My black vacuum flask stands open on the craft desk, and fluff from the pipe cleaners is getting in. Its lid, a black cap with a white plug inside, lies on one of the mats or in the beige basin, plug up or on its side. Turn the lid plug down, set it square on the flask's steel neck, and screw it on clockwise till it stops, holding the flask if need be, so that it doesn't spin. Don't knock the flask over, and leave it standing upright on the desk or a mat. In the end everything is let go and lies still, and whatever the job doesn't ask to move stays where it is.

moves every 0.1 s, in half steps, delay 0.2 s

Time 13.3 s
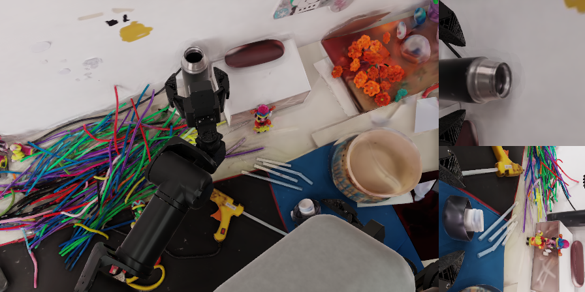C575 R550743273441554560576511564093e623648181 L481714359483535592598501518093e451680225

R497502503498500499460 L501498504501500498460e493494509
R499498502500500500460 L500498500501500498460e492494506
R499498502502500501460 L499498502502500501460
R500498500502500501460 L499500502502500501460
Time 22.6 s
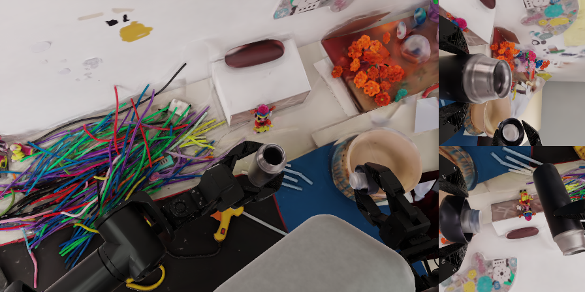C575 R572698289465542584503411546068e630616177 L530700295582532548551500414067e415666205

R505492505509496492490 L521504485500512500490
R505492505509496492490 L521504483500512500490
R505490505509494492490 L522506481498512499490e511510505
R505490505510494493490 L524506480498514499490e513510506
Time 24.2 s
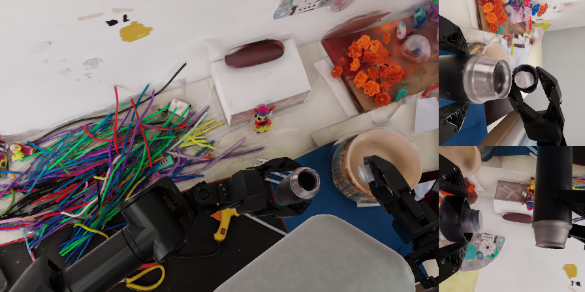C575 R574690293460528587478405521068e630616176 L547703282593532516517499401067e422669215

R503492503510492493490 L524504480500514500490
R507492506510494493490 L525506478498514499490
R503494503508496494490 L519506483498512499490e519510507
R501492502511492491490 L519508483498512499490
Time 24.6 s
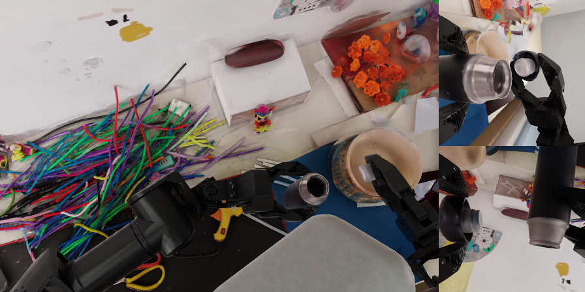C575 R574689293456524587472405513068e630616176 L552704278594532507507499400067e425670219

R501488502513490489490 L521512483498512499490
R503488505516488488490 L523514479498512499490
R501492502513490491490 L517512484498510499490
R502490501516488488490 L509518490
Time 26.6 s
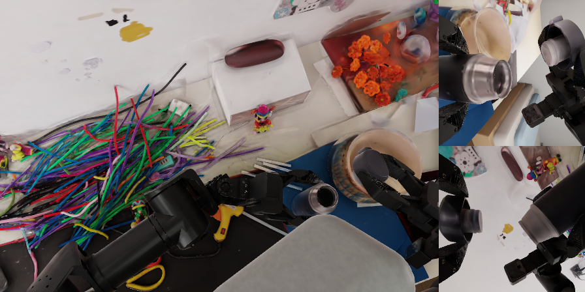C575 R563675289416502554454444431068e638622186 L558711274595532495495499400067e432673221

R480498490520476487490 L499504498
R478500490523474484490 L499504498
R477500487523474484490 L498504499
R487500494515484490490
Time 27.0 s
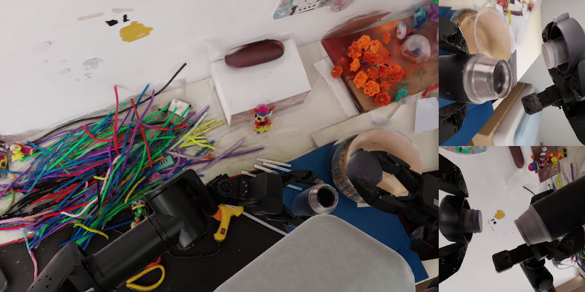C575 R559675287410503544460455420068e640625190 L558711273595532495495499400067e432673221

R488502492513486491490
R484506485516480488490
R484502489515482490490
R488502492513486491490
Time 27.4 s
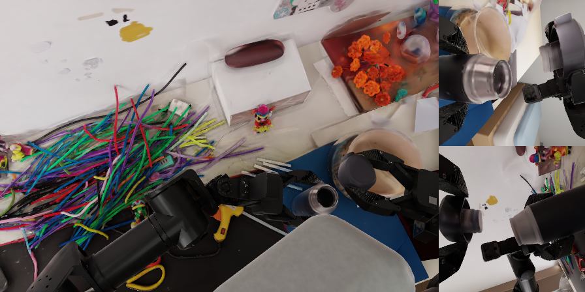C575 R555676284405506531469468411068e642626194 L558711273595532495495499400067e432673221

R485504487513484491490
R485504487513484489490
R490502493510488493490
R490502491508490494490
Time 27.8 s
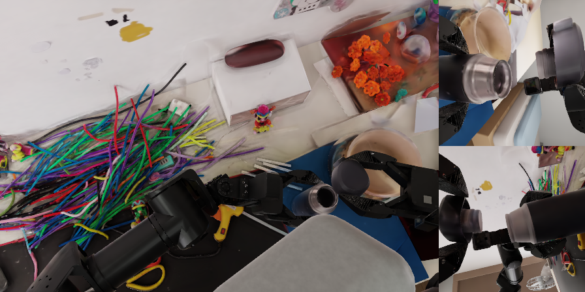C575 R552677281402511519479480404068e644627199 L558711273595532495495499400067e432673221

R488504490508490494490
R488502490508490494490
R490500491507490496490
R492502491507490496490
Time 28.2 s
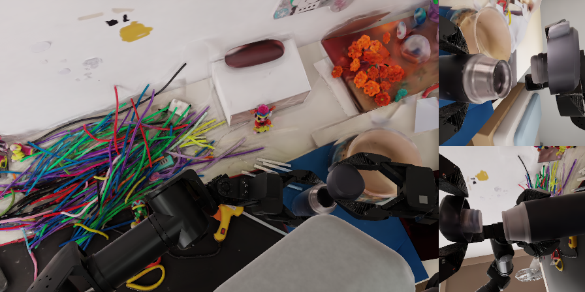C575 R550677279402514513485485402068e645627201 L558711273595532495495499400067e432673221

R493502494507492496490
R494502498505494497490
R495502496503496497490
R495502496503496497490
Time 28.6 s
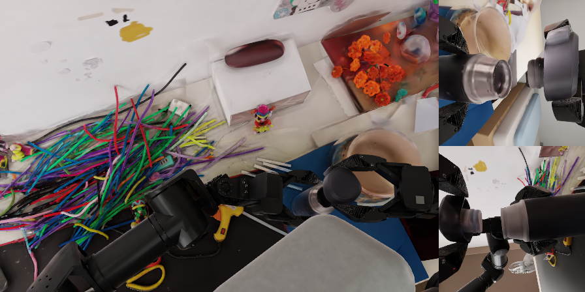C575 R548678277402517508490490401068e646628203 L558711273595532495495499400067e432673221

R495502496505496497490
R495502496505494497490
R495502496505494497490
R495502495503494497490
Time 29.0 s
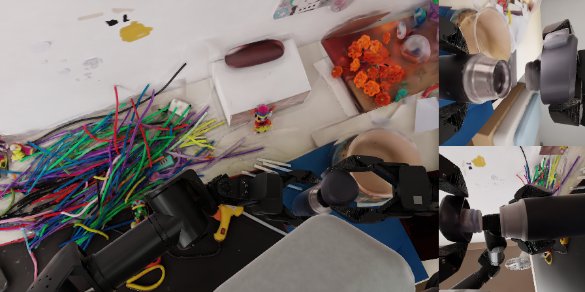C575 R547678276402519505494492401068e646628204 L558711273595532495495499400067e432673221

R495502495503496497490
R495502496505496497490
R495504496505494497490
R495502496505494497490
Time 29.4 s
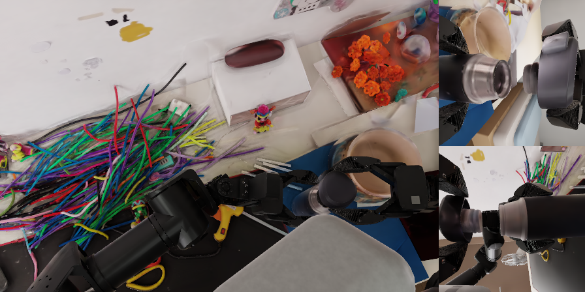C575 R546679275402521502497495400068e647628206 L558711273595532495495499400067e432673221

R495502495503496497490
R495502496503496497490
hold
hold
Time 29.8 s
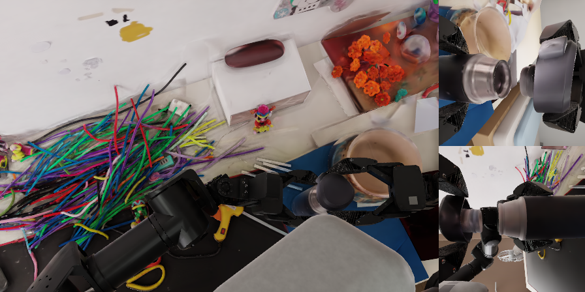C575 R545679274403523498501498400068e647628207 L558711273595532495495499400067e432673221

hold
hold
R501510502
R501518502
R501526502
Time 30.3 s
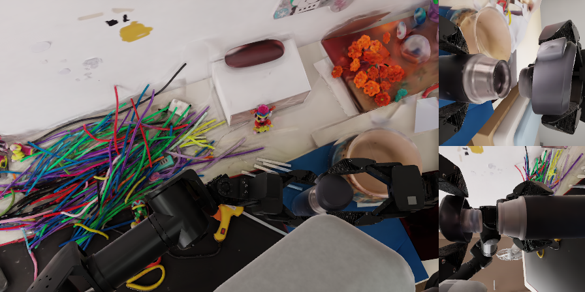C575 R545679274403523498502498400068e647628208 L558711273595532495495499400067e432673221

R501526502
R499526502
R500522500
R500520500
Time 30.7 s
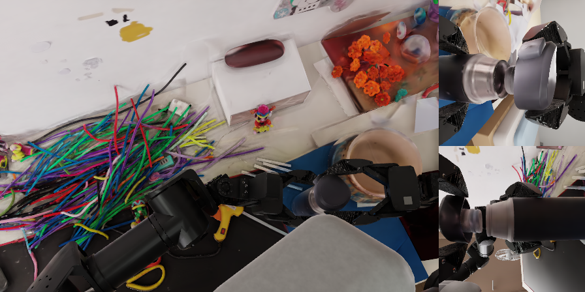C575 R545684274403524498502498400068e647630209 L558711273595532495495499400067e432673221

R500520500
R500518500
R500516500
R500510500501502498526
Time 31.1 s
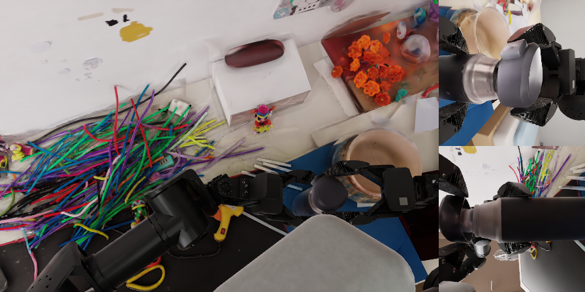C575 R545688274403524498502498400068e647632211 L558711273595532495495499400067e432673221

R500504500501502498526
R502500501498500499523
R502502501498500499512
hold
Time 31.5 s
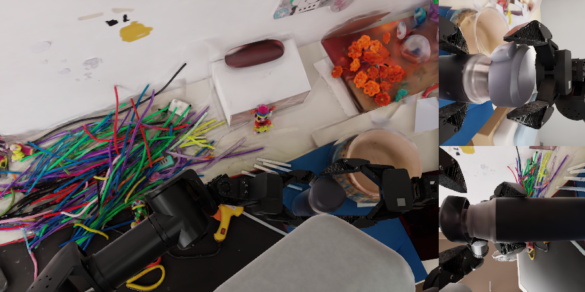C575 R545689275403524498501499400085e647633211 L558711273595532495495499400067e432673221

hold
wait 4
R504490499500498485500
R511480499501496469500
R505474497504496478500
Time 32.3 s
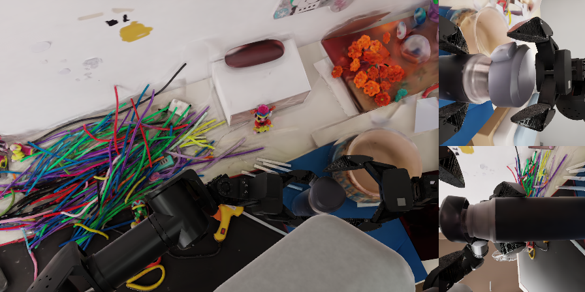C575 R546690275404529498501497400093e648630211 L558711273595532495495499400067e432673221

R505476497504494478500
R511482497501492467500
R507472498507488462500
R507474498507488462500
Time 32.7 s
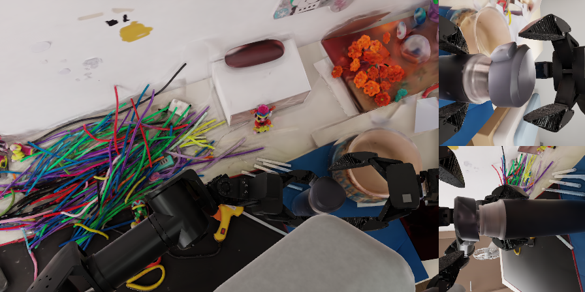C575 R548687274411545495503497400093e649623210 L558711273595532495495499400067e432673221

R505478497506486464500
R502480499508484465500
R502484499508484465500
R500484500510482465500e509480594
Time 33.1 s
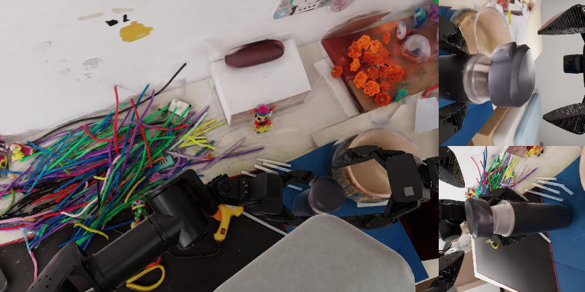C575 R550684274427567491510497401093e650618216 L558711273595532495495499400067e432673221

R500486500510480465500e504480611
R500490500512480464500
R498492501514480466500
R497492503513480468500
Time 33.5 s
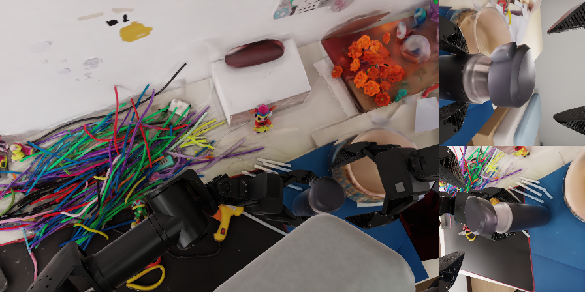C575 R551682274448584487520497402093e651614235 L558711273595532495495499400067e432673221

R497496503514480466500
R496496505516478467500
R496498505515478469500
R496500505515480469500
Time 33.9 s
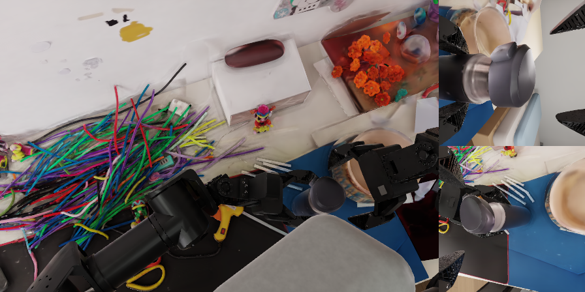C575 R552682273472595489531497405093e642610264 L558711273595532495495499400067e432673221

R495500505517478469500
R495500505516478471500e368422583
R498500501509488484500e426442535
R505498505502498492500
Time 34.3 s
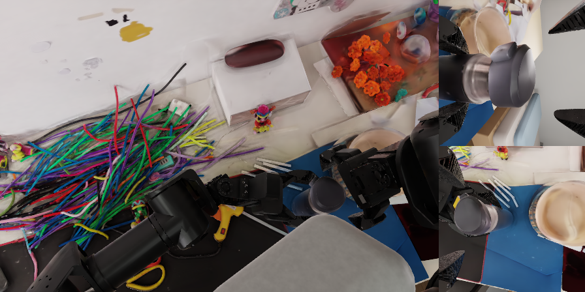C575 R552683274495600497544500410093e621601289 L558711273595532495495499400067e432673221

hold
hold
hold
hold
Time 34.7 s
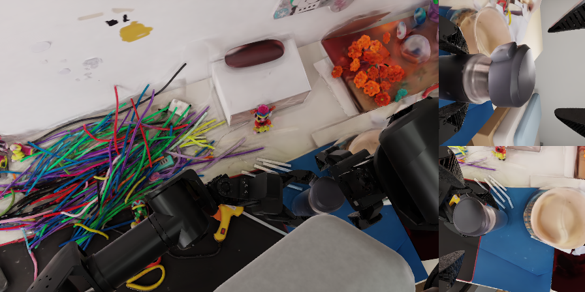C575 R552683274500600499546499411093e613595293 L558711273595532495495499400067e432673221

R498508499500510500500
R498514501500522500500
R503520505501528498500
R505520505501528498500e493458490
R506516502499522498500e495462488
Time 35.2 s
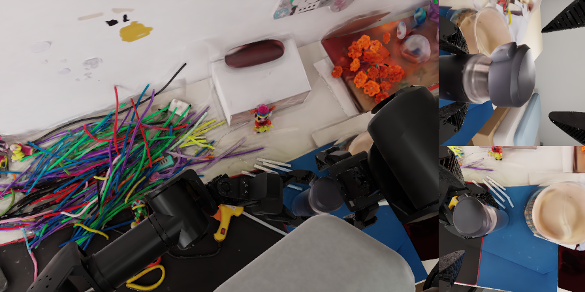C575 R551685274500600500535500407093e612592293 L558711273595532495495499400067e432673221

R507514506501512496500
R503514503
R502514501
R502514501
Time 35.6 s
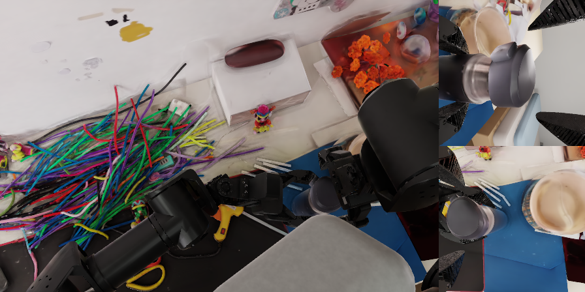C575 R552688275501600500526499403093e611588292 L558711273595532495495499400067e432673221

R501512498e497490497
R501512498e497486495
R504510499
R504510499
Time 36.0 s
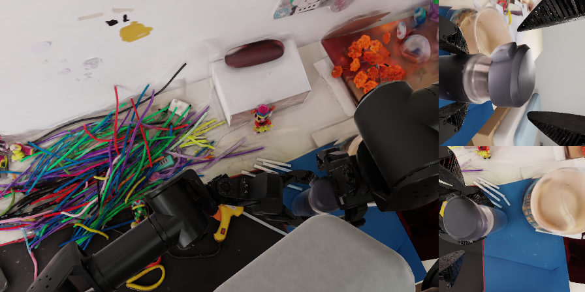C575 R551690275501600499526499403093e610588292 L558711273595532495495499400067e432673221

R502508501
R501510498
R501508498
R502504499500500500493e499490496
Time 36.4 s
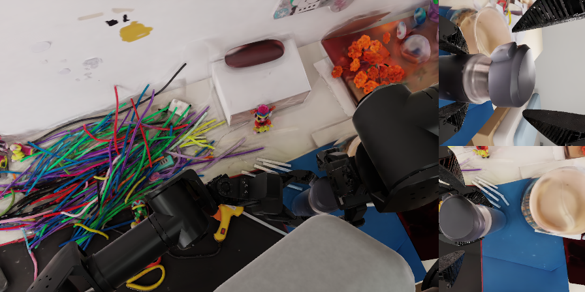C575 R552692275501600500526499403093e610587292 L558711273595532495495499400067e432673221

R502502501500500500493e499488496
R502500501500500500486
R501500498500500500486
R501500498500500500486
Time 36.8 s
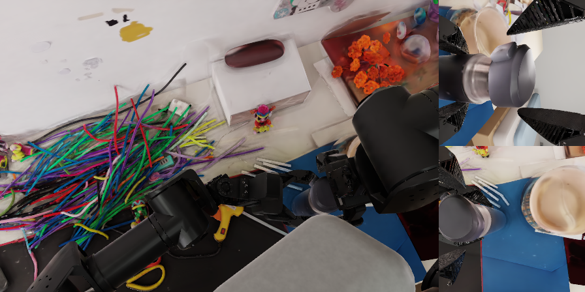C575 R552693275501600500526499403086e610587292 L558711273595532495495499400067e432673221

R500500500500500500486
R500500500500500500486
R500500500500500500486
R500500500500500500493
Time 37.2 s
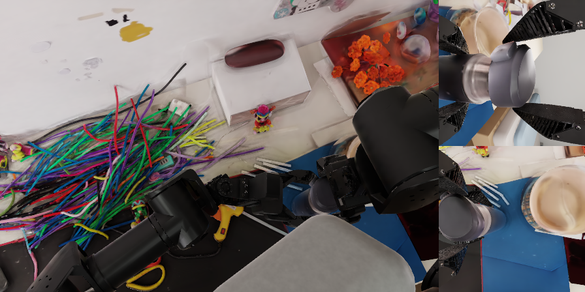C575 R552693275501600499526499403075e610587292 L558711273595532495495499400067e432673221

R500500500500500500493
R500500500500516500493
R502500501500530500490
R502502501500538500490
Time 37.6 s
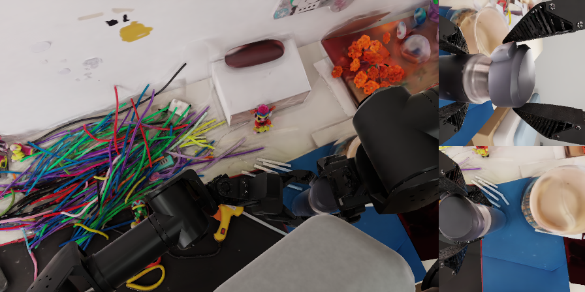C575 R552693275501600500524499403074e610586292 L558711273595532495495499400067e432673221

R502502501500540500490
R504502501500540500490
R504504501500538500490
R504504501500538500490
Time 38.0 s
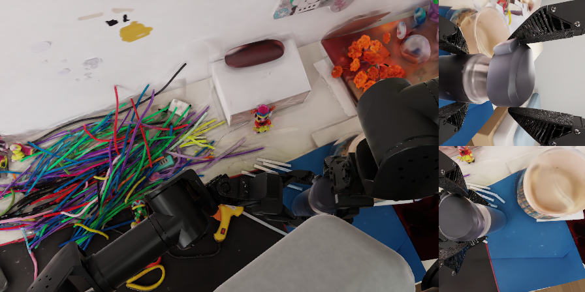C575 R552693275500600500495500400074e611585290 L558711273595532495495499400067e432673221

R504504501498540499490
R502502501498540499490
R502502501500538500490
R504502501500538500490
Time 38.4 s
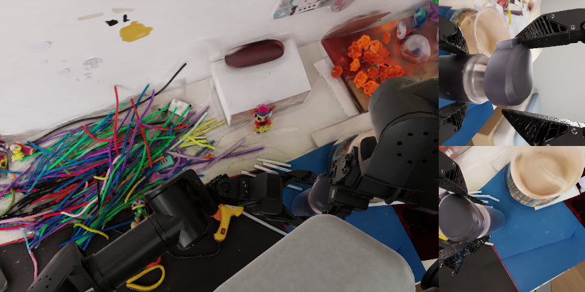C575 R552694275500600499468500405074e615585288 L558711273595532495495499400067e432673221

R502500501500538500490
R502500501500538500490
R502500501500538500490
R502500501500538500490
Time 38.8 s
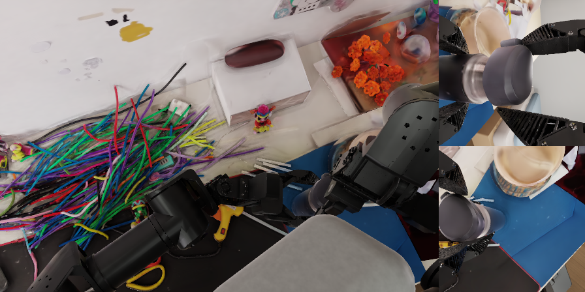C575 R553694274500600499446500416074e618586286 L558711273595532495495499400067e432673221

R502500501500538500490
R502500499500538500490
R502500499500538500490
R502500499500538500490
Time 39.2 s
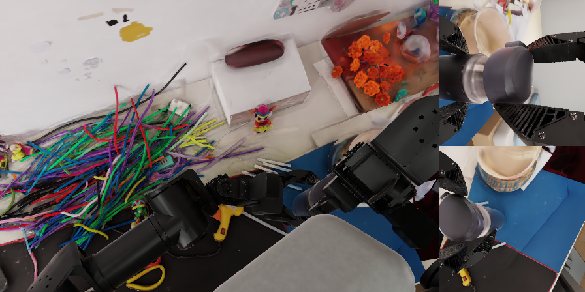C575 R553694274500600499423500436074e624589283 L558711273595532495495499400067e432673221

R502500501500538500490
R502500501500538500490e527534485
R502500501501538498490e525534486
R502500499501538498490
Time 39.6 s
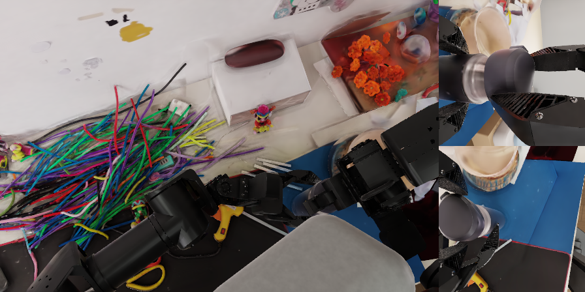C575 R553694274500600499410500457074e629593280 L558711273595532495495499400067e432673221

R502502499502536501490
R502500501500538500490
R502500501500538500490
R502500501500538500490
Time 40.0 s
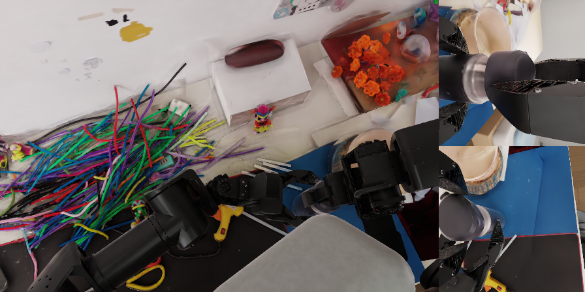C575 R553694274500600500401500486074e633599277 L558711273595531495495499400067e432673221

R502500501500538500490
R502500501501538498490
R502500501501538498490
R502500501500538500490
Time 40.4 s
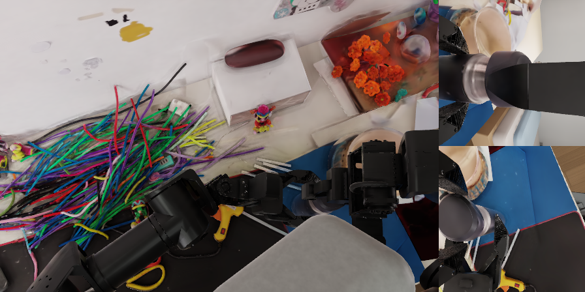C575 R553694273500600500401500514074e634600277 L558711273595531495495499400067e432673221

R500502500500538500490
R501502496500520500486
R501500496501504498486
R501500496498500499486
